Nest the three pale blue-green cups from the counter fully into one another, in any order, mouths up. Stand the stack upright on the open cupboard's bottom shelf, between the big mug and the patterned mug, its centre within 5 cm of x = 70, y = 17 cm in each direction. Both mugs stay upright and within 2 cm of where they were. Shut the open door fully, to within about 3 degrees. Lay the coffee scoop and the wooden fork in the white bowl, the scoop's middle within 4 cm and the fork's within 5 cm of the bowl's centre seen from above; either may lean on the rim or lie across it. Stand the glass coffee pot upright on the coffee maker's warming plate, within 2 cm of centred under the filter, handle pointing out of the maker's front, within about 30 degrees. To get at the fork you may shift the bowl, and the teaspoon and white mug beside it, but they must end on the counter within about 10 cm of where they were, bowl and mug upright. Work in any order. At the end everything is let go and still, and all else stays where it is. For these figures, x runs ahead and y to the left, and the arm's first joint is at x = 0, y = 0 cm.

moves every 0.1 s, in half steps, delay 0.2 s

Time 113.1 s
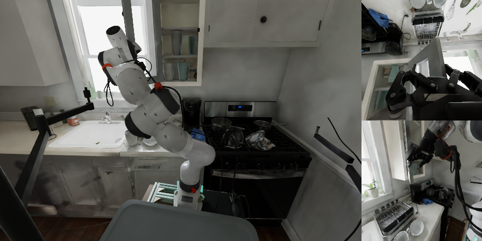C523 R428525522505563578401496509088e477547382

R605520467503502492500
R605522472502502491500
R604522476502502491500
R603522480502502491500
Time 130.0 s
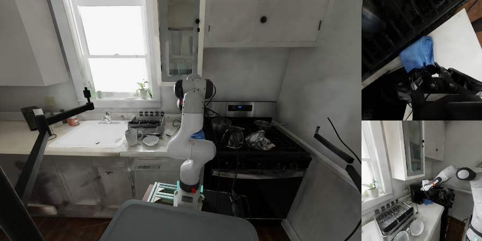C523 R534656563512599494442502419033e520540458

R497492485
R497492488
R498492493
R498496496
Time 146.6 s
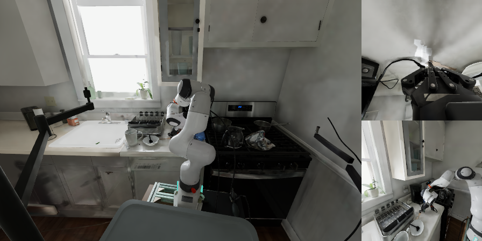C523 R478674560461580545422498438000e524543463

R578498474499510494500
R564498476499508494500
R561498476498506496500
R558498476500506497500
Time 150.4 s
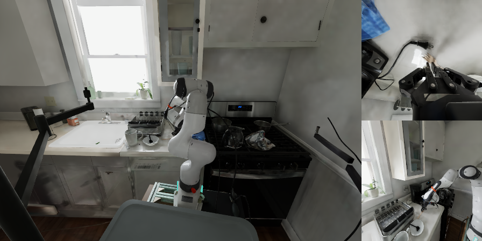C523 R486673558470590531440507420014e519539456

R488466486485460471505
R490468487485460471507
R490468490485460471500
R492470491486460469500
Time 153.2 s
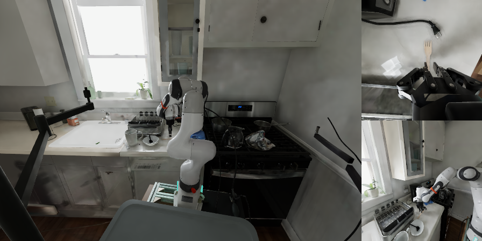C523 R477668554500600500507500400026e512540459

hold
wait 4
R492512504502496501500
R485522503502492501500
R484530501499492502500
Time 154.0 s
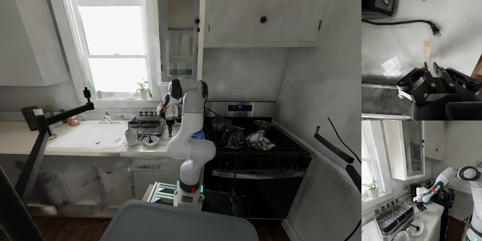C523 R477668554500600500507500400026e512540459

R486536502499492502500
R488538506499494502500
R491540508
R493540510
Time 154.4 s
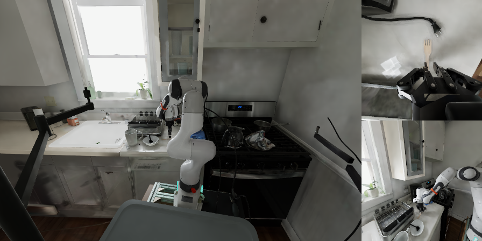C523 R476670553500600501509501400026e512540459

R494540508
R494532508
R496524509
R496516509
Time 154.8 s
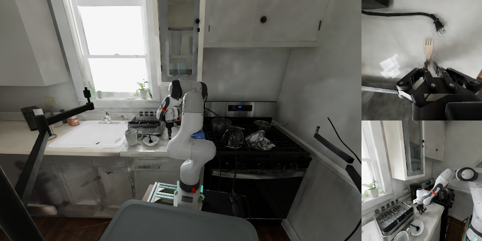C523 R475674553500600501511501401026e512542461

R496512509
R496510509499500502473
R496512509499500502473
R496510509499500502477
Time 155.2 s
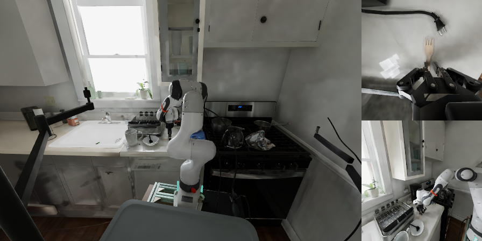C523 R475676553500600500511500401025e512542462

R496508509499500502487
R495486506499500502488
R496462505499500502488
R497426500497500500488
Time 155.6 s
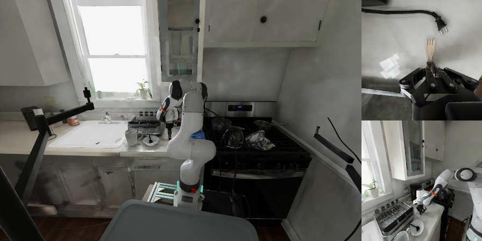C523 R475676554500600501511501401012e512543462

R498394496
R498384489
R498388483
R498420476
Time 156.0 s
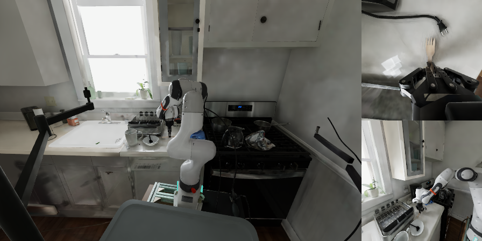C523 R475667557500600502510502401012e512541460

R499452474
R499476474495498504490
R499486474495498504490
R501488476495498504490
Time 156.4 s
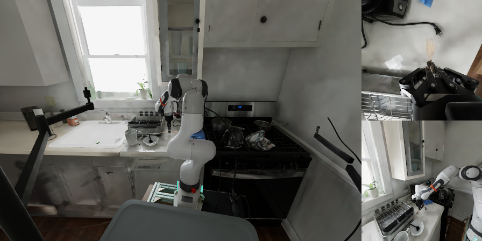C523 R475659557501600502510502401012e512539456

R501488476495498504490
R501488478
R502488484
R503490490
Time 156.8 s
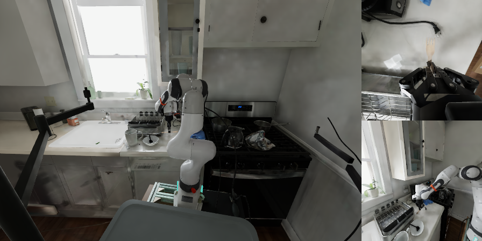C523 R474659556500600501510501401012e512538455

R502494494
hold
hold
hold
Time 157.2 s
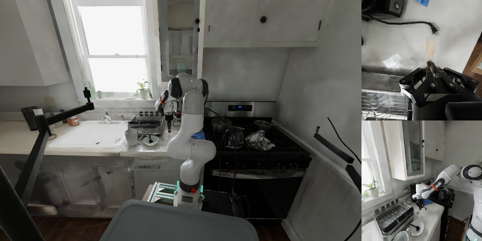C523 R475657554499600500511500401012e512537454

R499502504
R499502504
R498502503
R498502503
R498502503
R498502503
R498502503
R480490493
R462478481500498500490
R441464468
R430452460
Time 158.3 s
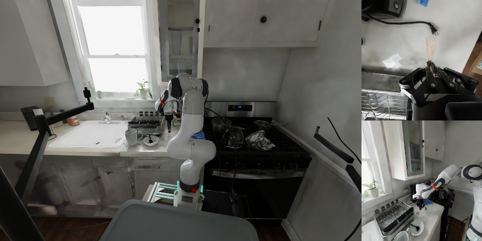C523 R474657554499600500511500401012e512537453

R431448455500500497490
R430452450
R429460448500500497490
R432470448
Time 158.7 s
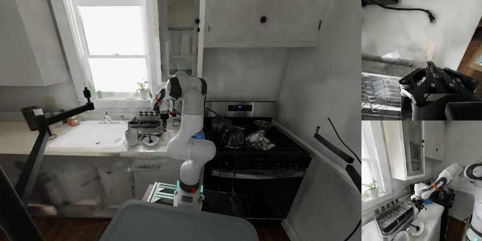C523 R463652549498600500514500401012e510536450

R430488447
R430504447500502497490
R433514446
R433526449501500498490
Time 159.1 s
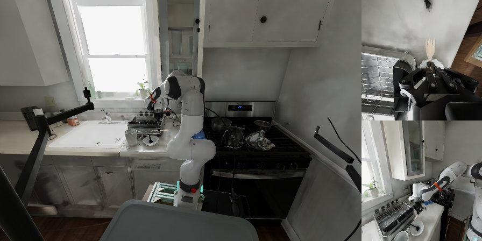C523 R451648542498600500516500401012e507535446

R434534455
R438538466
R448544476
R460546487
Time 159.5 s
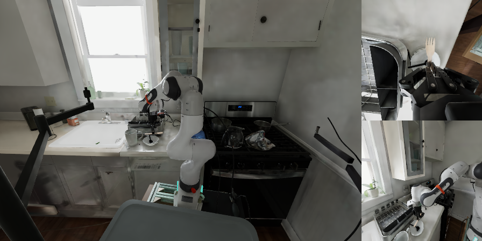C523 R439652532498600498517498402012e505535446

R474538498505502496490
R485538503505502496490
R491534508507502498490
R493534510507502498490
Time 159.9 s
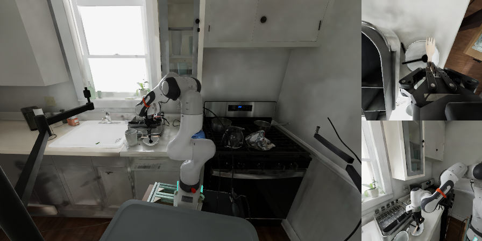C523 R434656529498600497517498402012e503536448

R496526509507502498490
R496524509507502498490
R496522509507502498490
R497524510507502498490
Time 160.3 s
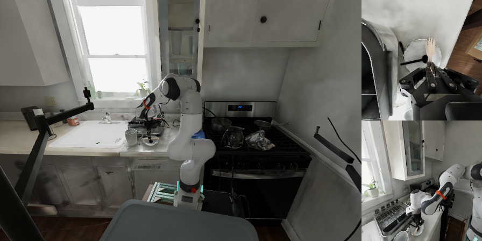C523 R434660529498600498517498402012e503537450

R498526509505502496490
R498524509
R498520509505502496490
R497514510507502498490
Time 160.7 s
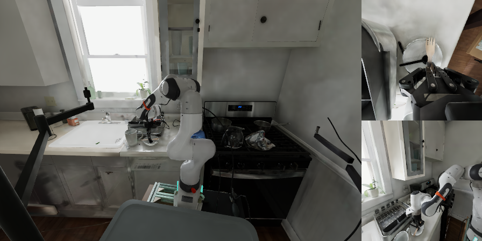C523 R434663529499600497517498402012e503538452

R499508512507502498490
R499506512507502498490
R499506512507502498490
R499506512507502498490
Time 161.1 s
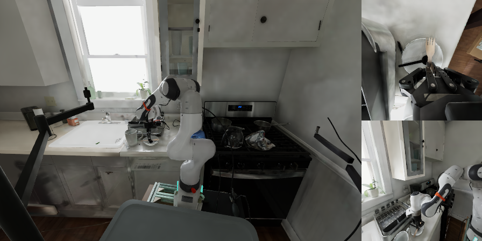C523 R433664529499600497517498402012e503538453

R500506507
R501506506
R500504503
hold
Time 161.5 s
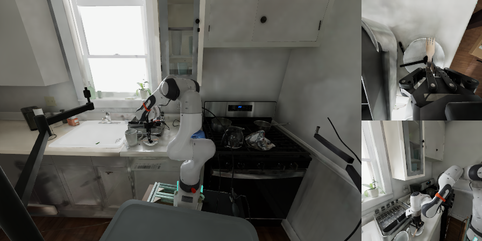C523 R433665530500600500517500401012e502538453

hold
hold
hold
R500498500500500500514
R500500500500500500512
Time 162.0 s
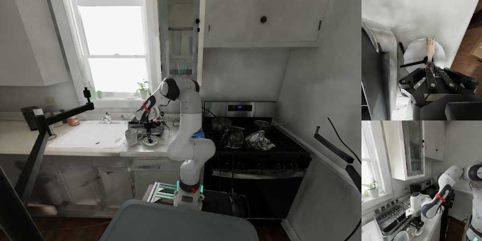C523 R433665530500600500516500401012e502538453

R500476500500500500512
R500452500
R513430502499496502500
R528414503497494500500
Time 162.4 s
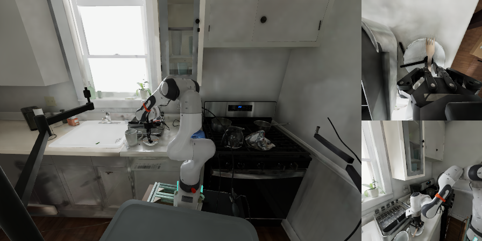C523 R433664531499600501516501401024e502538452

R555432507495488504500
R577456511494482505500
R590482513491480506500
R600502511491478506507
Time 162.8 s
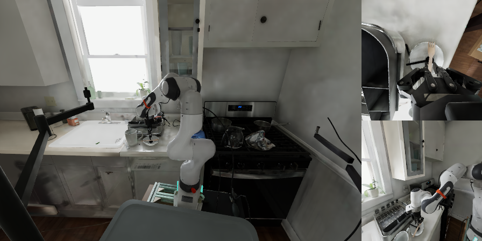C523 R437656533499600502519502402024e504536449

R598510509490478507507
R596510510491476508505
R566504502494482508500
R563502503497482508500
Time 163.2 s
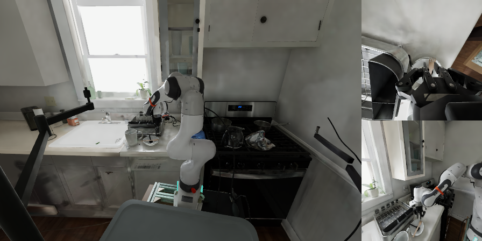C523 R451657538497600499528500404031e507535447

R564502506497480508500
R577504511497478510500
R560500508497484510500
R566502510497484510507
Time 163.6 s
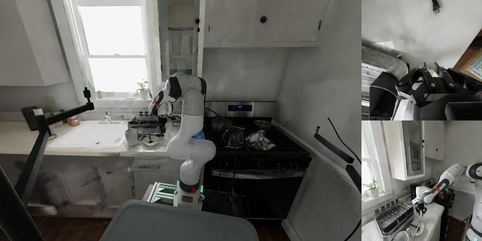C523 R462659541496600497537498407031e510535448

R567504511497482510507
R575506514497478510500
R556504510496484509500
R558508514496484509500
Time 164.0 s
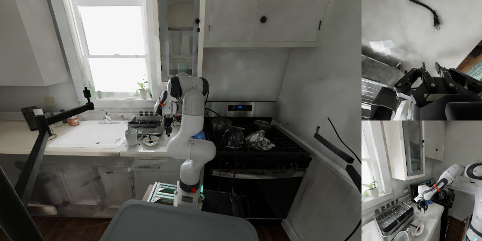C523 R473660544494600495544499410038e512535449

R559512515494482511500
R568514519493478512500
R551510516493482512500
R550510520493484512500
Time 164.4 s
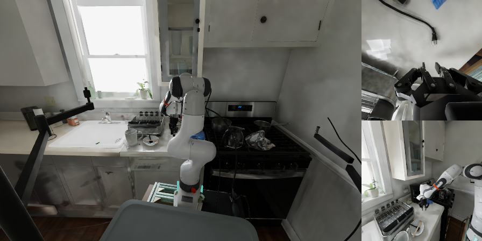C523 R485662546493600495551499414038e515535450

R543508520493484512500
R541506519493484512500
R538504516493486512500
R530502513492486511500
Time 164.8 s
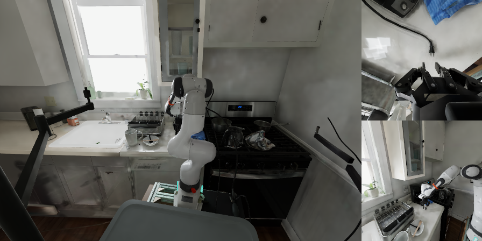C523 R495664549492599494557499418038e518537452

R522500511492488511500
R513500510492490511500
R510500507494492511500
R508498506494492511500
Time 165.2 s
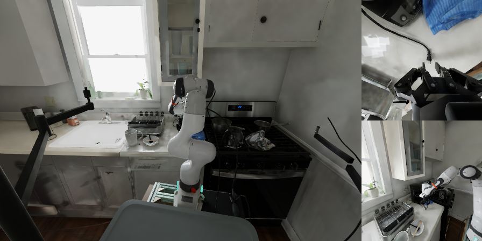C523 R501666551491599492561499421038e520538454

R509498504494492511500
R508498506493492510500
R506498505493494510500
R502496504493494510500
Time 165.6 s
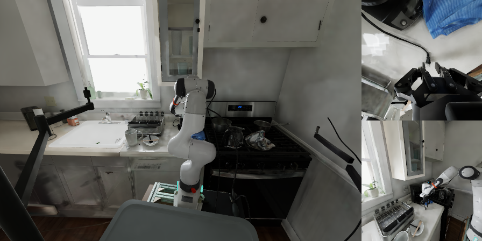C523 R504666552490599491563500423038e521538456

R496496502494496508500
R494496501496496509500
R493494500496496509500
R493494500496496509500
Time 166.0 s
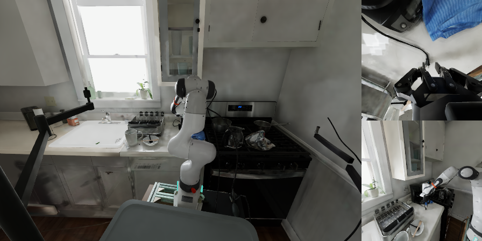C523 R505666553490599491564499423038e521539457

R493494500495498506500
R494496501496498505500
R494500501
R494500501
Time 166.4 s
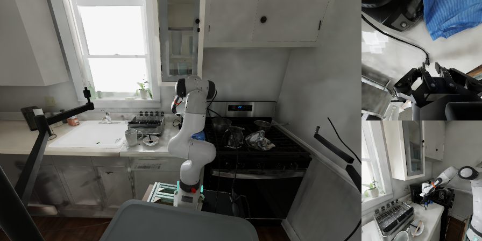C523 R505666552488599489565500424038e522539457

R496502499
hold
hold
hold
